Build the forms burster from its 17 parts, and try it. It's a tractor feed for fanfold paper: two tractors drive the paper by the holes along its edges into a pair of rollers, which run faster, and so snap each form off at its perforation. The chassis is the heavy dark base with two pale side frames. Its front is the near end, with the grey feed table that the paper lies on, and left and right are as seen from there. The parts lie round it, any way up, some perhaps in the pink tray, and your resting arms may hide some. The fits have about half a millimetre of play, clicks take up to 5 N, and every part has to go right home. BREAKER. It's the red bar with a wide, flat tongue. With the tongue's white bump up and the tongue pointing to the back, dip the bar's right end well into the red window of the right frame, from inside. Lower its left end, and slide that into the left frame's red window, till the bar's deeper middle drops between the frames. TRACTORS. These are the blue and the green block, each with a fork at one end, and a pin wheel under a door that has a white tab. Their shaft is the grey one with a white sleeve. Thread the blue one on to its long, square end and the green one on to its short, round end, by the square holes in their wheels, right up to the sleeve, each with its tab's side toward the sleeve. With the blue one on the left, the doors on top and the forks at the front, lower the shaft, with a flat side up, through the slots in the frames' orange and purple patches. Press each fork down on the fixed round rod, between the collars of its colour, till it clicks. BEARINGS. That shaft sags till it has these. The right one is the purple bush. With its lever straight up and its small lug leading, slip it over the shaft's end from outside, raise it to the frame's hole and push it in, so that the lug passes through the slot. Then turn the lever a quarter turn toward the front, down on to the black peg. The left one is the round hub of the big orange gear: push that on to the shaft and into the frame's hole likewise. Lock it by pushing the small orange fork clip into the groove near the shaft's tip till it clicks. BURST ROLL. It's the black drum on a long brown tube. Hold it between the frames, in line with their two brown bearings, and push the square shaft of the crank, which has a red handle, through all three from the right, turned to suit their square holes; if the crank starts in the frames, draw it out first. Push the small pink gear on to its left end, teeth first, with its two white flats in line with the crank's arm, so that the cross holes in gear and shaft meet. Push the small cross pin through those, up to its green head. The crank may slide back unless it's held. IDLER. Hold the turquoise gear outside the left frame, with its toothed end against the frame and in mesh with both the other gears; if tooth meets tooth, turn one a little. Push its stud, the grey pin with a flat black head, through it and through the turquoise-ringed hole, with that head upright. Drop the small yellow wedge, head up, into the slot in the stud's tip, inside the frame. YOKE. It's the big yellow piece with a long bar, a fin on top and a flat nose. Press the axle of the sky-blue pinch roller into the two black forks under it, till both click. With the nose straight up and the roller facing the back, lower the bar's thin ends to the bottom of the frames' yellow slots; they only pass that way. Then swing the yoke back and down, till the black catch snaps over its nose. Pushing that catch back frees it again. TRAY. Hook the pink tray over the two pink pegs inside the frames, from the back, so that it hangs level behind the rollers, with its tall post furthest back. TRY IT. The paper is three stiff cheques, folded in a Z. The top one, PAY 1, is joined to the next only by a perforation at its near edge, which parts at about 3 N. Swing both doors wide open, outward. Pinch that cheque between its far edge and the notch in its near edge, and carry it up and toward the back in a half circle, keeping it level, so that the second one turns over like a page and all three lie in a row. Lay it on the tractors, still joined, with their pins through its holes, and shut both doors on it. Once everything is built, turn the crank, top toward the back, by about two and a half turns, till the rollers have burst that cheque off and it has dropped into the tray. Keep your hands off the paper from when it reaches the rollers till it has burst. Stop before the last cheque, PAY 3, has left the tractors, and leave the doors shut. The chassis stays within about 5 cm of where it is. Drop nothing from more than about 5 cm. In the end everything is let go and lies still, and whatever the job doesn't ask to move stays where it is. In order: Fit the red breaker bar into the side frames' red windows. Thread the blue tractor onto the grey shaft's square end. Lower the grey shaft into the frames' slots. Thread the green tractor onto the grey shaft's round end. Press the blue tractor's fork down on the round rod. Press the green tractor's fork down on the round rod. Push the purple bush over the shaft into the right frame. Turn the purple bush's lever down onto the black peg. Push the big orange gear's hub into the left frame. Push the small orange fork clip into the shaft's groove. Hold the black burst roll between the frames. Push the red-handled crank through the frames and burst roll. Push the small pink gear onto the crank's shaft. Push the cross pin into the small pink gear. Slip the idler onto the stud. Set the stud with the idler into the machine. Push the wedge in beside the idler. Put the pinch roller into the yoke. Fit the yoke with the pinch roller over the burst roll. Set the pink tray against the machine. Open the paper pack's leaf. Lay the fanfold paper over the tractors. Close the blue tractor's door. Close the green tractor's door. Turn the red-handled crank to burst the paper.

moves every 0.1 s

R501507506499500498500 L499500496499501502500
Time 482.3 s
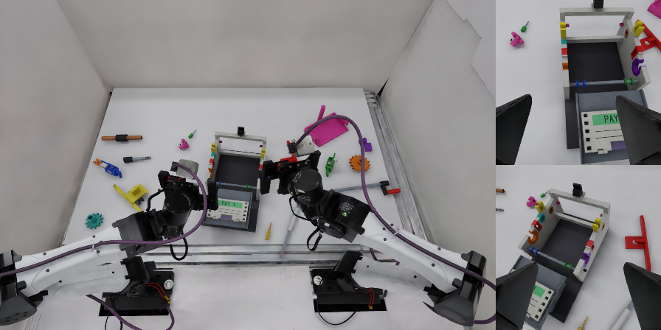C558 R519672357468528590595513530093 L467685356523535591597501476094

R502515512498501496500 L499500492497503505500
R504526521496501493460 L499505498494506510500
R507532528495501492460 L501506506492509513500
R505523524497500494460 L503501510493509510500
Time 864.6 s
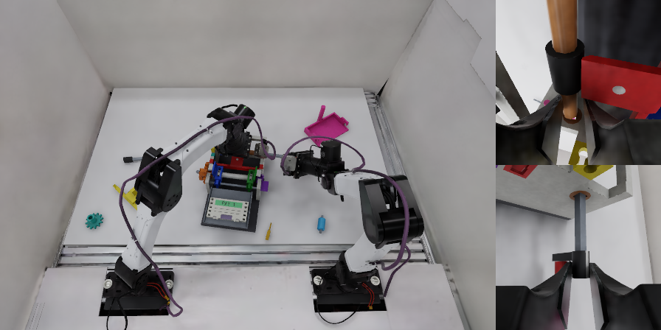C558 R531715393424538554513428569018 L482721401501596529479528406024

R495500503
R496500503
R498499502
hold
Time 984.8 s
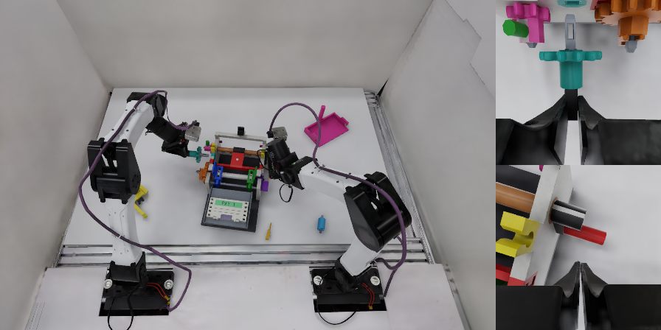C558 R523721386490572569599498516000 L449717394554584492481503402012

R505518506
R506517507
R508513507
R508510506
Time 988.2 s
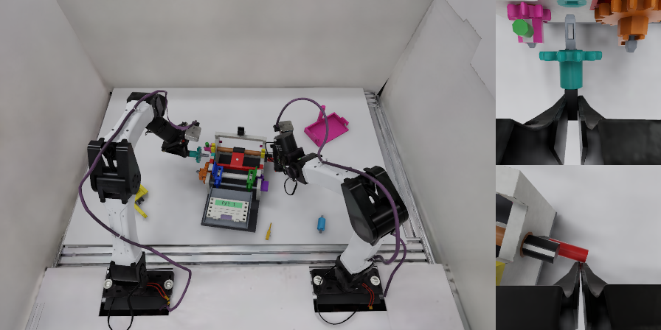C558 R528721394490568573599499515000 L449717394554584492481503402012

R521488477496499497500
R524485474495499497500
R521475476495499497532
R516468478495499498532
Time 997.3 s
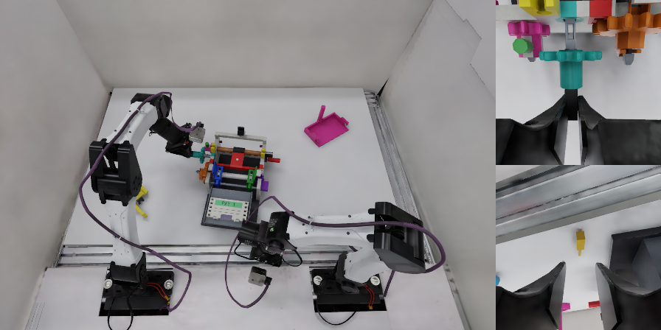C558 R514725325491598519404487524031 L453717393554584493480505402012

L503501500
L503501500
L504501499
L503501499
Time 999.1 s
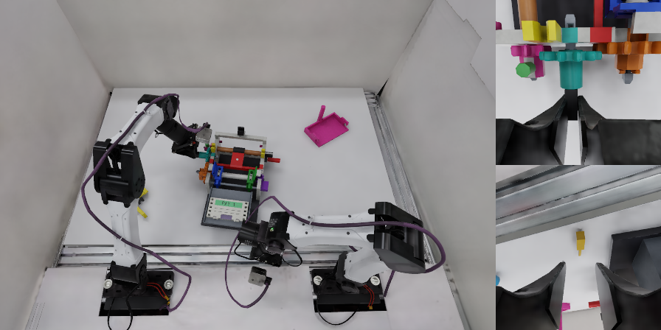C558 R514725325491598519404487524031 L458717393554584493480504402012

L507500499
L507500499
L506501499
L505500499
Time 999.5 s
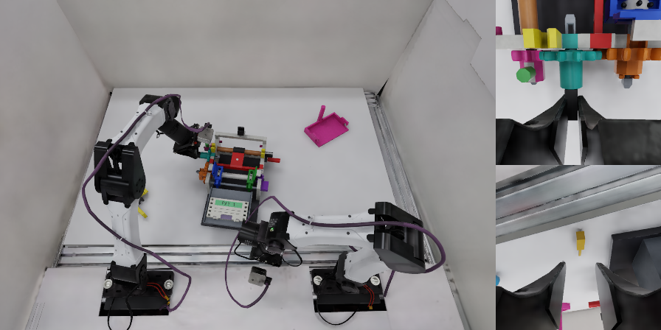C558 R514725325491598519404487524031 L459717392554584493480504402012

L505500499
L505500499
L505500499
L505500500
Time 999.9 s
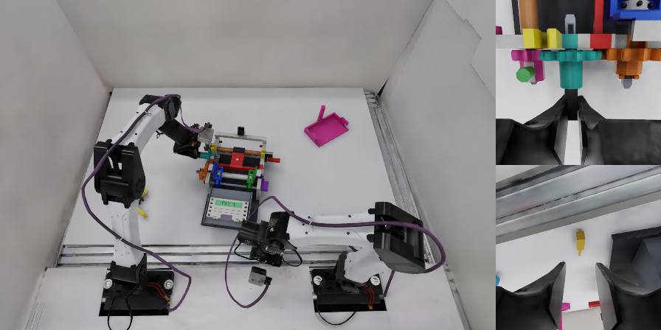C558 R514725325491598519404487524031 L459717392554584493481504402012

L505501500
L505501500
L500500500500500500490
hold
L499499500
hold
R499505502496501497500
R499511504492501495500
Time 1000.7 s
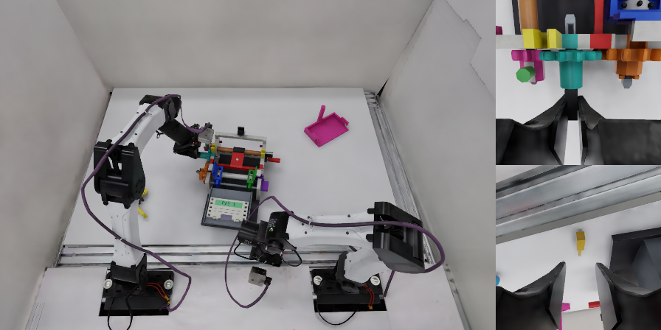C558 R514726325493598518404489524031 L459717392553584493481504402012

R498515505490501494500
R499515505490501495500
R498510502492501497500
R498508500495500499500
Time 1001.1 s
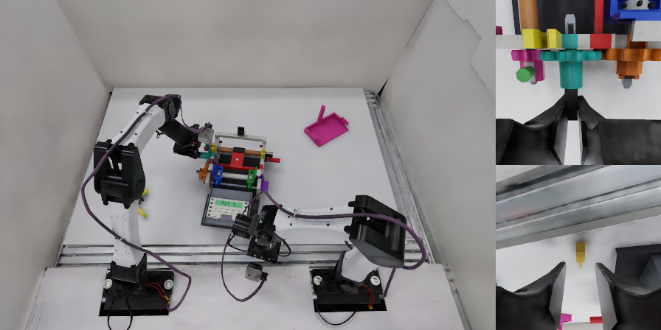C558 R513730327499599510404496526031 L459717392553584493481504402012

R499508499497500500500
R500508500
R500511500
R501513500
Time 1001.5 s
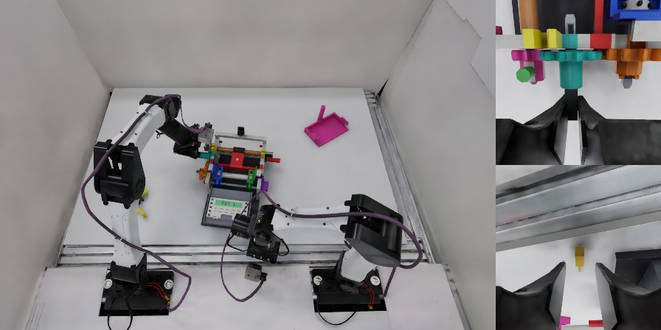C558 R513732327499600509403497526031 L459717392553584493481504402012

R501514500
R503513500
R504511500
R504508499
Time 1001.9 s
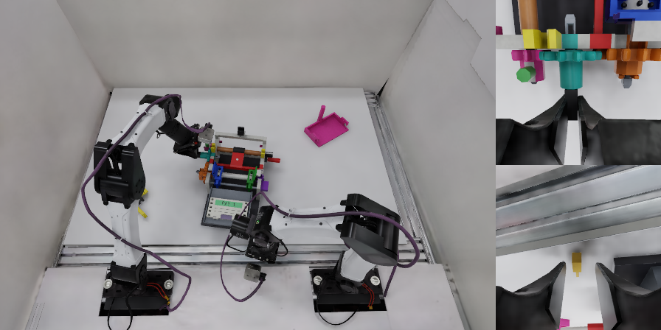C558 R512733327499600509403497525031 L459717392553585493481504402012

R504507499
R505507499
R505507499
R504506499
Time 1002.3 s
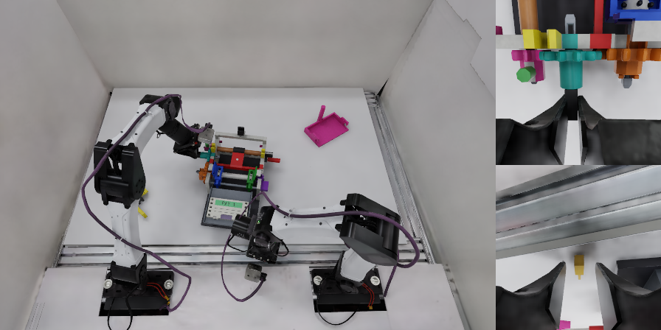C558 R513734327499600509404497526031 L459717392553585493481504402012

R502503499
hold
hold
hold
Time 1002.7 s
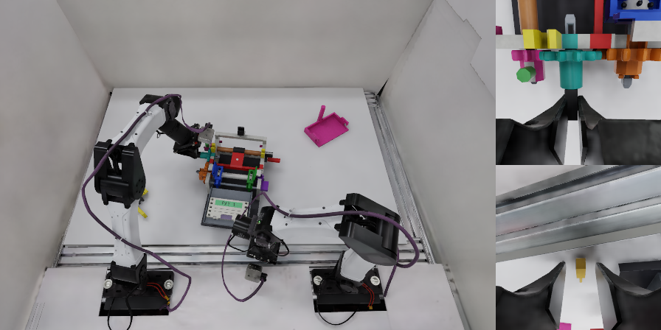C558 R513735326499600508404497526031 L459717392553585493481504402012

R500500500500500500468
R500500501500500500468
R500500500500500500480
R501500500500500500492
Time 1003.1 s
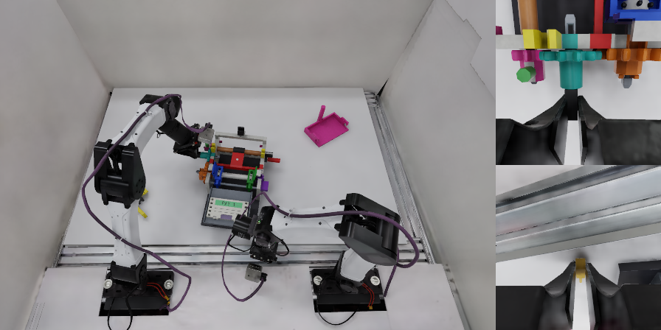C558 R513735327499600508404497526009 L459717392553585493480504402012

R500500500500500500492
R500500500500500500492
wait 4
R500491500
R499482500
R498467501
R496451502
R492433503501500503492
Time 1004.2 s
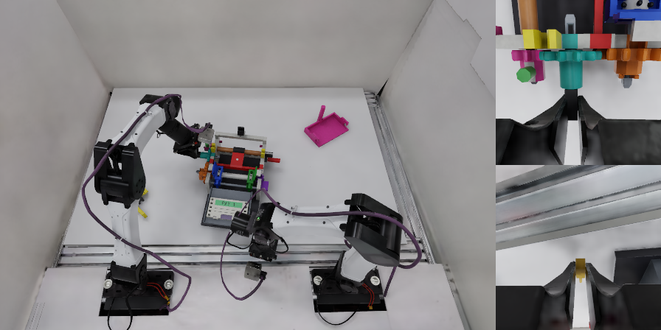C558 R512728327499600508404497526009 L459717392553585493480504402012

R493424503501500503492
R499419500501500502492
R505418498
R505429499499505503492
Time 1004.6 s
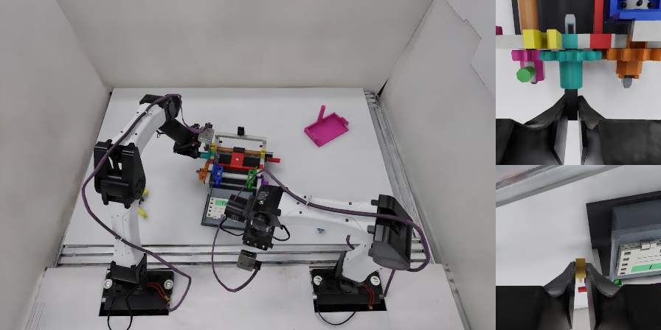C558 R507706329492599510404490526009 L459717392553585493480504402012

R501439501497511507492
R497459504495516511492
R490471507493520514492
R484481509492522516492
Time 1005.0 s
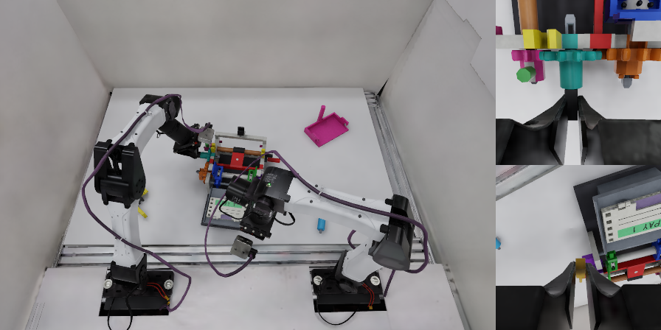C558 R506695331485599508409483539009 L459717392553585493480504402012

R477484511492523518492
R470487514492523521492
R464489517492523522492
R462489520492522523492
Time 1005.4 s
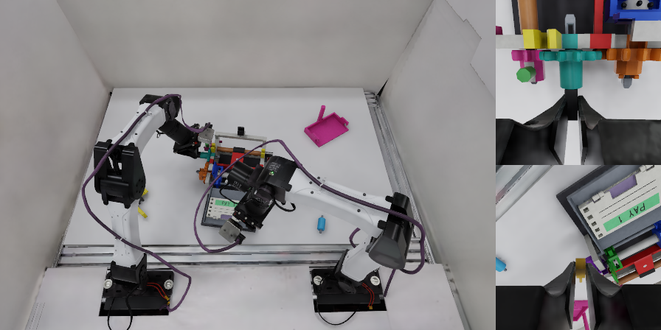C558 R502694336473596504423476559009 L459717392553584493481504402012

R459488522492522524492
R458486524492521525492
R458484525492521526492
R458483528492521527492
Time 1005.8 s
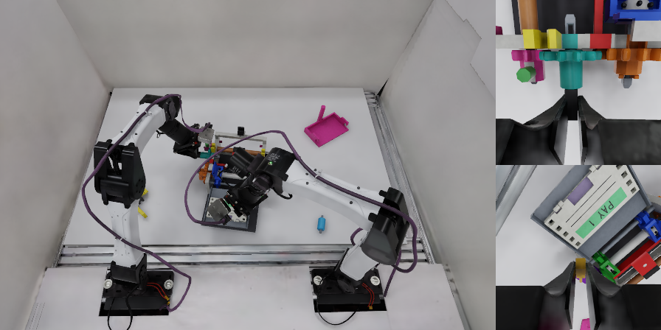C558 R496695342460592504439470573009 L459717392553584493481504402012

R458482529492520527492
R459482531491519528492
R460483532491519528492
R462483534490518528492
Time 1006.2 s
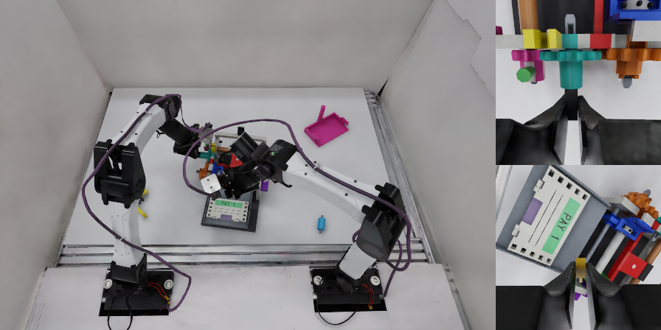C558 R488693351443582507461466586009 L459717392553584493481504402012

R464483534490517528492
R467484535489515528492
R470483536489514528492
R472479537489513529492
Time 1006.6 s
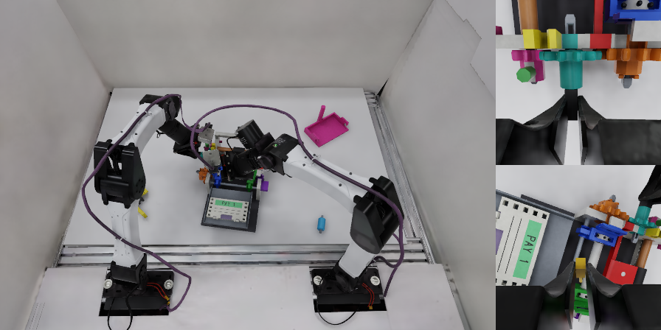C558 R482692363427568511487471595009 L459717392553584493481504402012

R474476539489512530492
R478474539489511530492
R482472540489510531492
R488471540490508531492
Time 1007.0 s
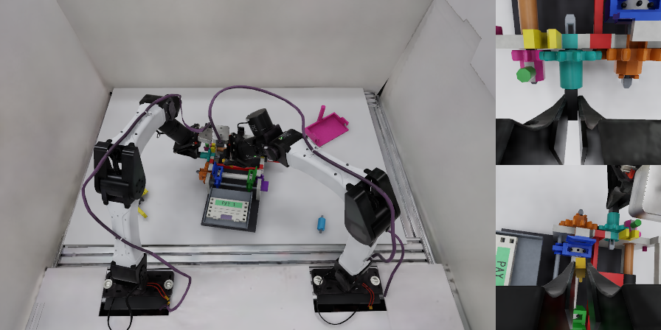C558 R480691374417554515505480598009 L459717392553584493481504402012

R492469541490506532492
R499470541491504533492
R505472540492502533492
R502475525495499525492
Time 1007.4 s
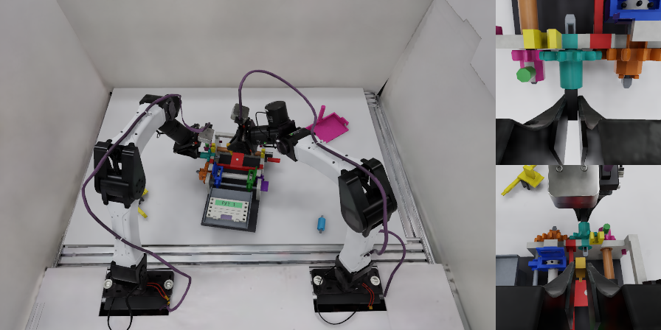C558 R484689389407531520520497598009 L459717392553584493481504402012

R490485513500497518492
R478493502503495512492
R477499499504496509492
R474502498503496506492
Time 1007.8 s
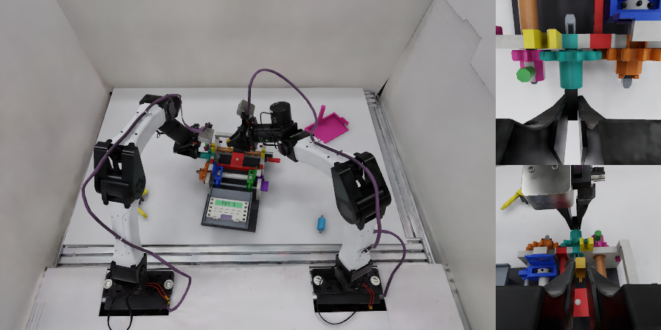C558 R482692392404523519520501598009 L459717392553584493481504402012

R475499499503497505492
R475493500504498505492
R480488502505499505492
R482486504505500505492
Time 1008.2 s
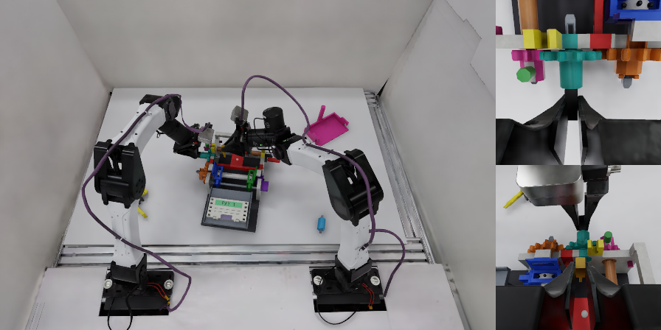C558 R478696391404522516517503599009 L459717392553584493481504402012

R484485506506501505492
R484486507506501504492
R483487506505501504492
R483487506505501504492
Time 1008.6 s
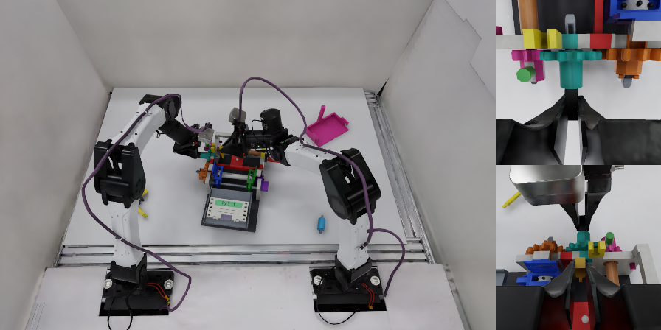C558 R477698391404523516517503599009 L459717392553584493481504402012

R482485507506501505492
R484482508506501505492
R486480508506501505492
R488477508506501505492
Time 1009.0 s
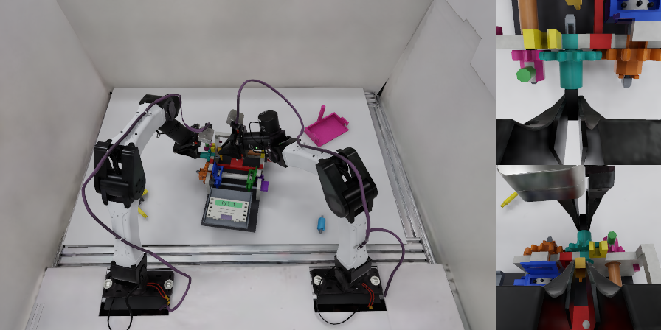C558 R475700391404523515517504599009 L459717392553584493481504402012

R488476507507501505492
R488477507507501505492
R490480506506501504492
R494487503503501503492
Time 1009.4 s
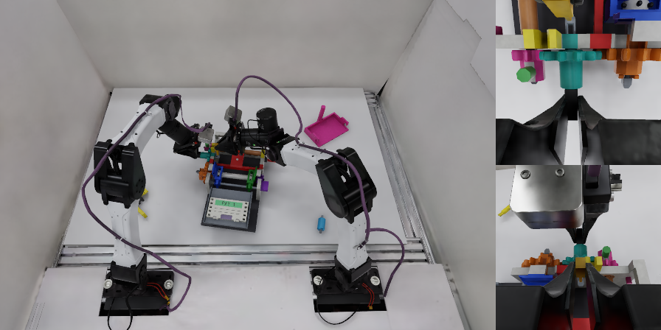C558 R473695392403519517517499599009 L459717392553584493481504402012

R498495502
hold
hold
hold
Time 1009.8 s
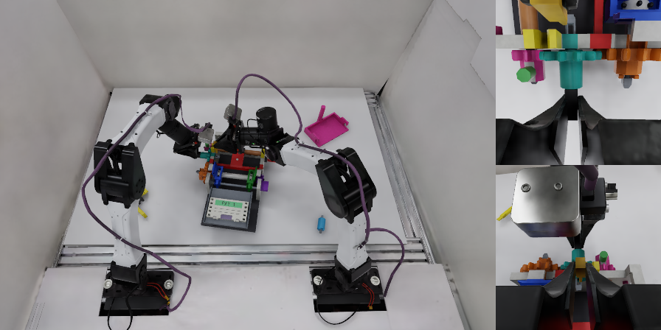C558 R472694393403517518518499598009 L459717392553584493481504402012

hold
R501502499
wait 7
R500502499
hold
hold
hold
hold
R500503499
R499505499
R499506498
R498508498
R498509498500499500492
R497511498
R497509498
R498506498
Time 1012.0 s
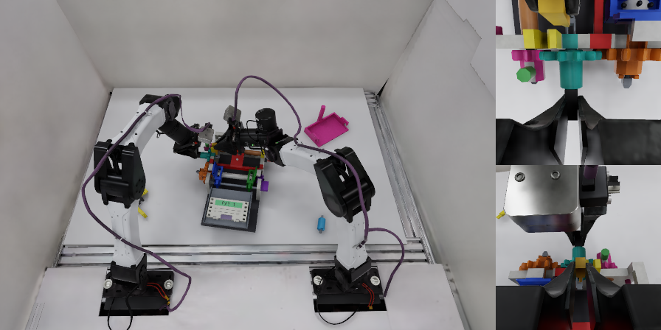C558 R472696393403518518518500598009 L459717392553584493481504402012

R498503498
R498502498
R498502498
R499502498
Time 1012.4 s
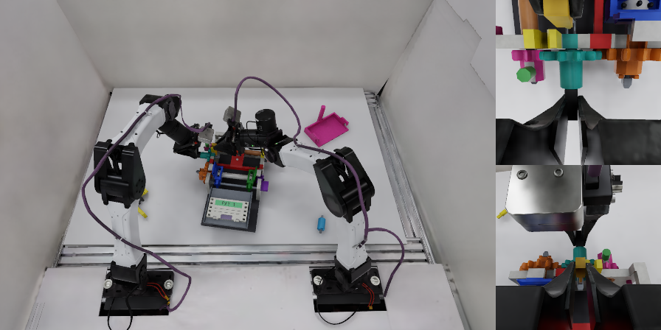C558 R472696393403518517518499598009 L459717392553584493481504402012

hold
hold
hold
hold
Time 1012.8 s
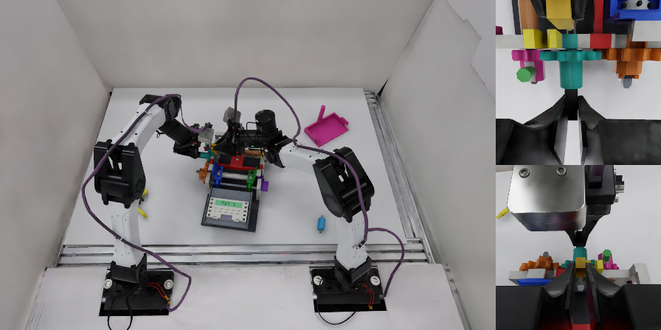C558 R471696392403517517517499598009 L459717392553584493481504402012

hold
R500502500
R500503500
R500504500
R500504500
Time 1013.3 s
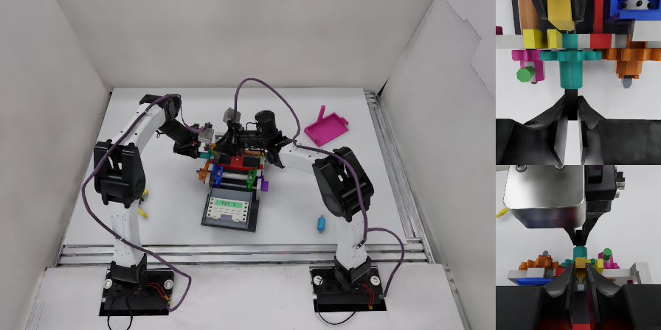C558 R471697392403518517517499598009 L459717392553584493481504402012

R500503500
R500502500
R500502500
R500502500
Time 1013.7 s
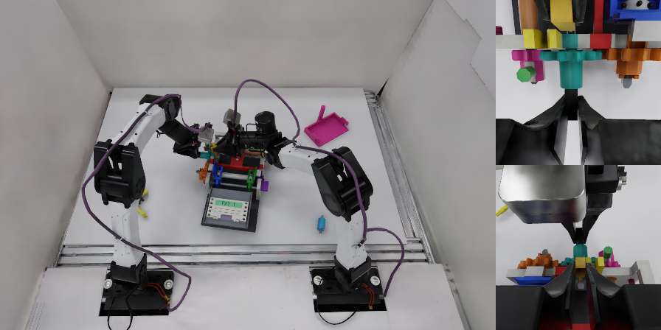C558 R471698392403518517517499598009 L459717392553584493481504402012

R500502500
R500502500
hold
hold
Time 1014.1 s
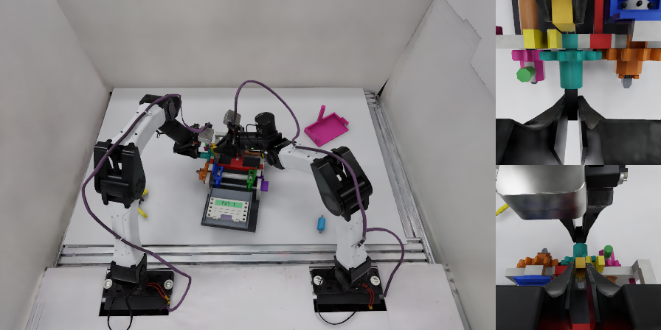C558 R471699392403518517517499598009 L459717392553584493481504402012

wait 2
R500501500
R500503500
R500505500
R500506500
